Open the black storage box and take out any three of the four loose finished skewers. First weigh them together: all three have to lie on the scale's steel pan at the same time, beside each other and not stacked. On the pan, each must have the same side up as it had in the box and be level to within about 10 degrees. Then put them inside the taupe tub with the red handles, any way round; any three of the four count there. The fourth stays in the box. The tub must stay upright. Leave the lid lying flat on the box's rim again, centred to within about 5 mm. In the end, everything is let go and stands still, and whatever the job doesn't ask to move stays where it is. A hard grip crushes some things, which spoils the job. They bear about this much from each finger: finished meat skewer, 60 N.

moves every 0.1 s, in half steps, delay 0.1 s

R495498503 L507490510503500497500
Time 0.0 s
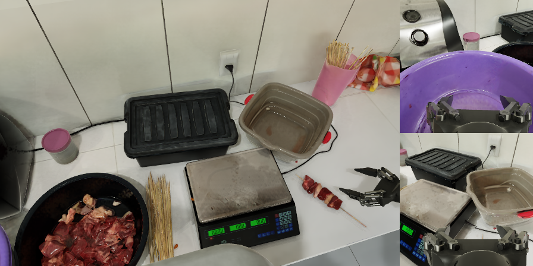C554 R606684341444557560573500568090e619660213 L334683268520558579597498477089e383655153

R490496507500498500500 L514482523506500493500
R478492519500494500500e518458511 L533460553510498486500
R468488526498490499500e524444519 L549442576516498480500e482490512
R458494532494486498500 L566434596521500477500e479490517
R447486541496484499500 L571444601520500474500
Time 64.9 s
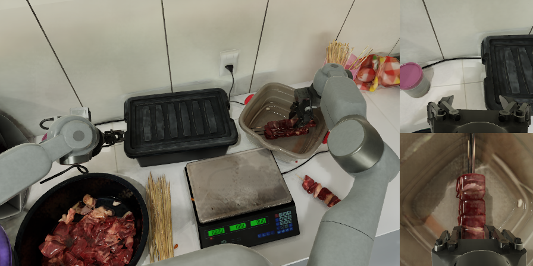C554 R591722421491597520482478596043e582619320 L426681376491581558599499517088e373605267

R497498503
hold
hold
hold
hold
R500500500500500500520
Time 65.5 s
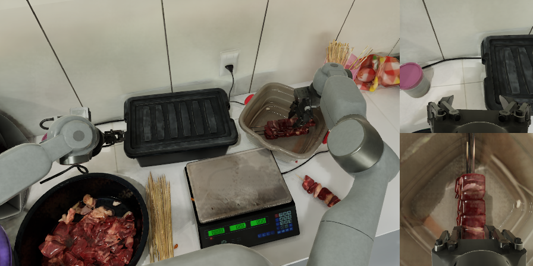C554 R591722421490597521482478596043e582619320 L426681376491581558599499517088e373605267

R500500500500500500520
R500500500500500500516
R501502498500500500505
hold
hold
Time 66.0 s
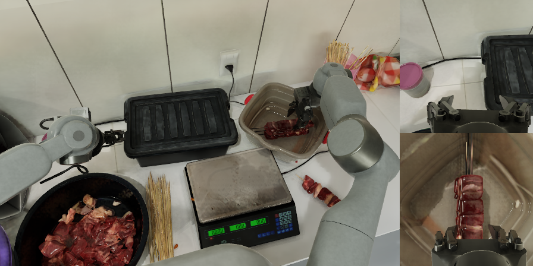C554 R590722422490597521482477596062e582619320 L426681376491581558599499517088e373605267

R505500497
R502490499
R502478499
R503448497
R504424493
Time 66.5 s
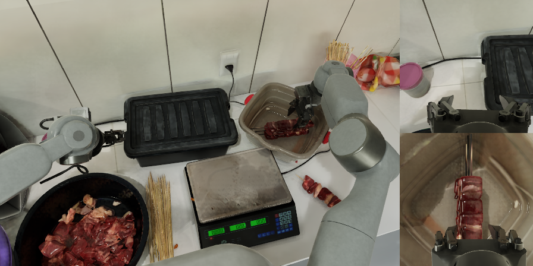C554 R590719421490597521482478596062e583617319 L426681376491581558599499517088e373605267

R507400481
R510392465
R513402456
R513416454
R510444463
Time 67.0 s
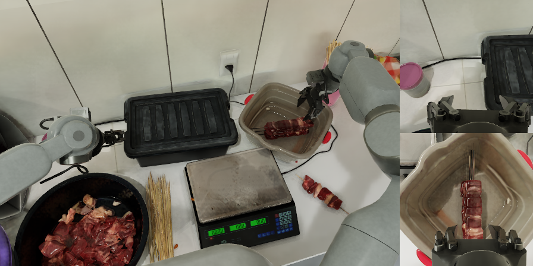C554 R593696414491597521482478596062e590603310 L426681376491581558599499517088e373605267

R504464478
R501486488
R502496494
R503502497
hold
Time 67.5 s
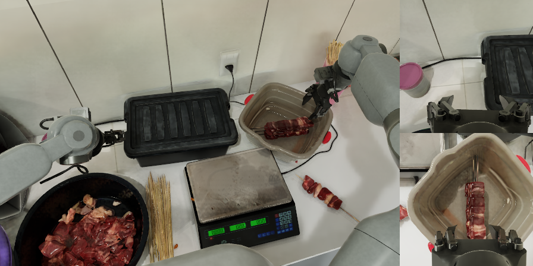C554 R593690410490597521482477596062e594598304 L426681376491581558599499517088e373605267

hold
hold
hold
hold
hold
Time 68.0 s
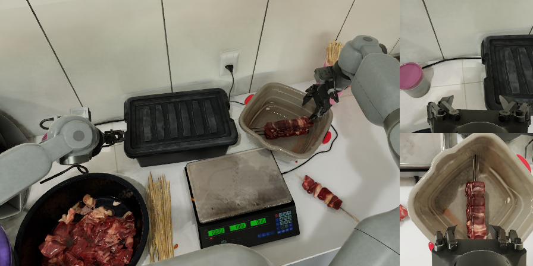C554 R594690409490597521482478596062e594598304 L426681376491581558599499517088e373605267

hold
hold
hold
hold
hold
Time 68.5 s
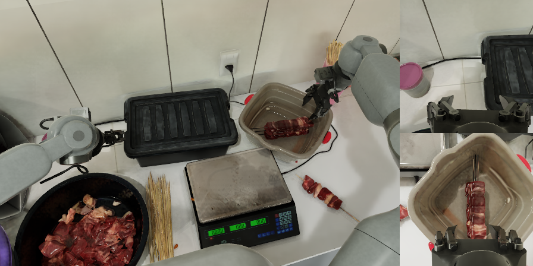C554 R594690409490597521482478596062e594598304 L426681376491581558599499517088e373605267

hold
hold
hold
hold
hold
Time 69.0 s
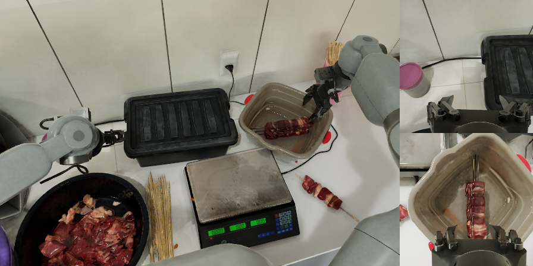C554 R594690409490597521482478596062e594598304 L426681376491581558599499517088e373605267

done
